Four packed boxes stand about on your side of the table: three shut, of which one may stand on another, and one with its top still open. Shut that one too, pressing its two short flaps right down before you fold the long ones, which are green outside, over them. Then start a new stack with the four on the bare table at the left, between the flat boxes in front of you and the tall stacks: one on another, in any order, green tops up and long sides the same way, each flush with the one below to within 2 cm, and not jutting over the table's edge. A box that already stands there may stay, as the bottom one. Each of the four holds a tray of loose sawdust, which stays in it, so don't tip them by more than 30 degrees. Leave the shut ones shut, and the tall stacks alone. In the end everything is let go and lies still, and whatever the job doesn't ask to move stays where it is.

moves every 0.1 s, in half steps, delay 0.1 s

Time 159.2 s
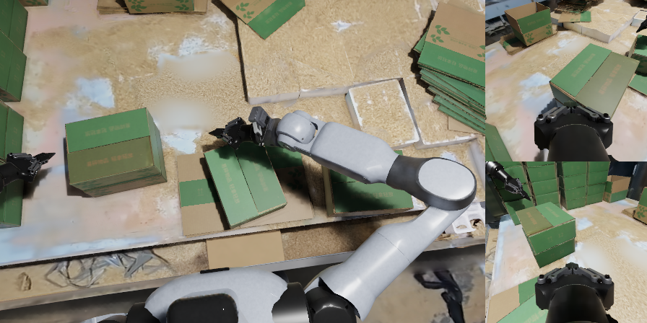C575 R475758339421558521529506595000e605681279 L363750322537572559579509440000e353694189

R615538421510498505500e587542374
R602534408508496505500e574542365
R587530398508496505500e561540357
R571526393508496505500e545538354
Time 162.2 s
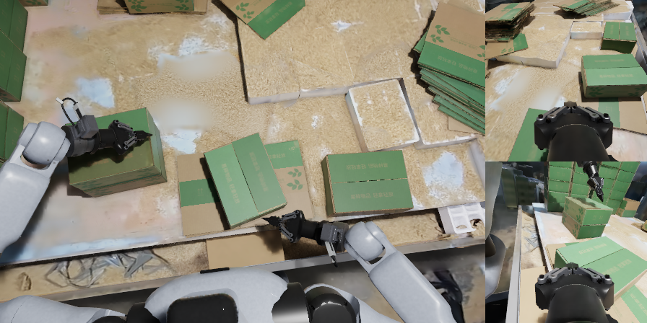C575 R512769279416547526520483597000e622702190 L433747336561571533539509408000e354698229

hold
L508506503498502500500e503502512
L527516513492506495500e510506539
L556532526483512490500e524514577
L581548534475516487500e539520609
L603556539473518485500e558524624
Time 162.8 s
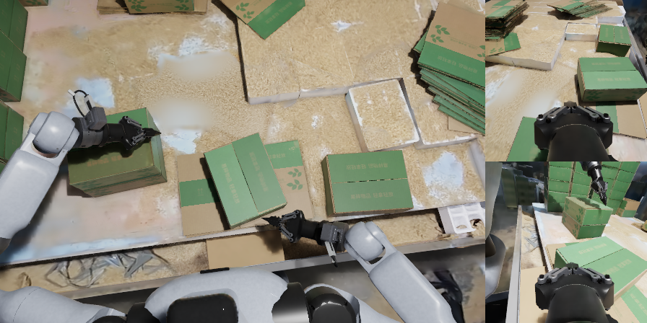C575 R512769279416547526520483597000e622702190 L441751340566571524533500406000e357700238

L617562536471520485500e575528630
L626564527469522487500e591530630
L629558521471520487500e602528619
L623550515475518489500e604526601
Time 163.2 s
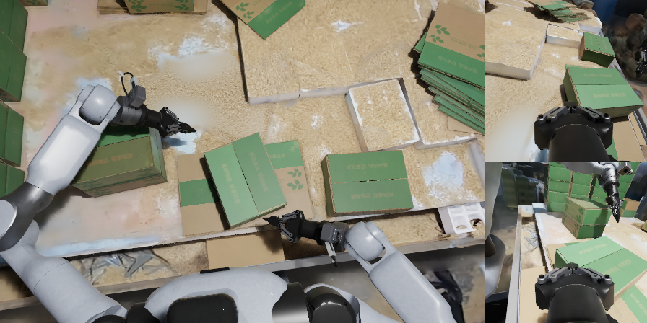C575 R512769279416547526520483597000e622702190 L467763345576565498517478404000e372705263

L606542507479516494500e598522580
L582530504484512496500e580516558
L550518503490506497500e549510533
L518508502e519504512
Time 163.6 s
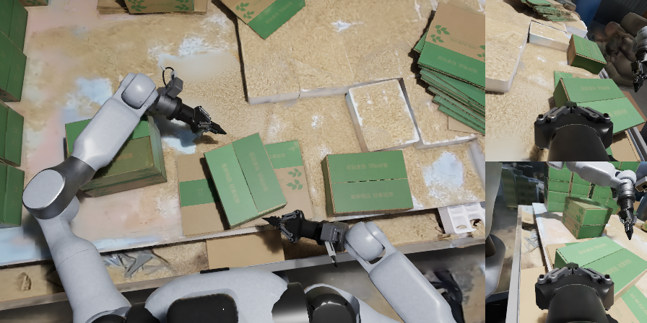C575 R512769279416547526520483597000e622702190 L487770346577560481505464407000e390709279

L502504500
hold
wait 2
R500510500 L502510498
R500522502 L502520498
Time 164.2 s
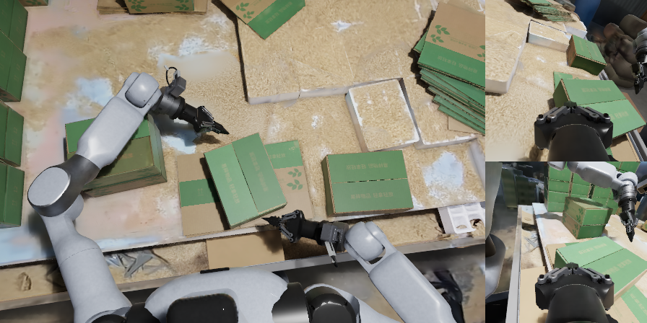C575 R512770279416547526520483596000e622702190 L488770346578560480505463407000e392709280

R502528502 L502524496
R502528502 L500524498e503480506
R502528502 L500524498e505472509
R502528502 L496528500
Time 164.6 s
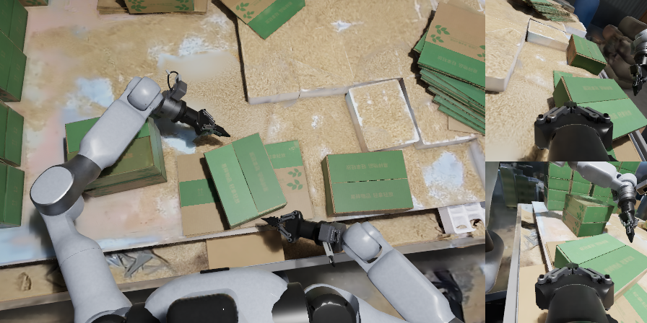C575 R512774279415547526520483596000e624702194 L489775345578559480504463407000e392709280

R502530502 L500522500
R502530504 L502520498
R499524510 L505520490e500486502
R496520516 L508518485e498478502
